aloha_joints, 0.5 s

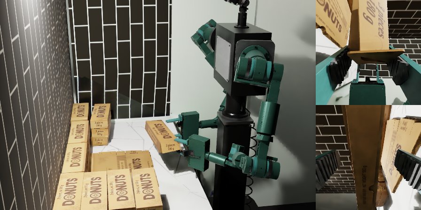R joints -127 110 74 -76 6 -50 61, 272 -96 153, 98 21 0, 0 0 -100, 80. L joints 82 67 -3 -92 -85 -58 -26, 257 110 156, 71 -71 0, 0 0 100, 49. Camera 523 1712 954, -10 -93 -34, -99 11 0
[1.425, 1.167, -0.045, -1.603, -1.491, -1.004, -0.447, 0.61, -2.216, 1.913, 1.285, -1.333, 0.106, -0.871, 1.071, 1.00]

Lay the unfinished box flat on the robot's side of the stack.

[1.425, 1.158, -0.046, -1.607, -1.492, -1.001, -0.442, 0.48, -2.172, 1.887, 1.230, -1.295, 0.215, -0.892, 0.993, 1.00]
